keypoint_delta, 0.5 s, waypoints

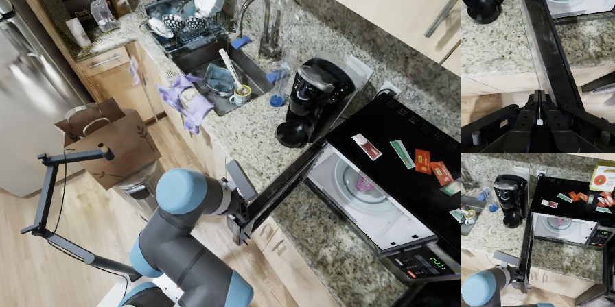R 31 632 222, 41 88 23, 48 1 -88, 1. Camera 917, 0 86 51, 100 0 0

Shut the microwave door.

R605503417502500494497500502
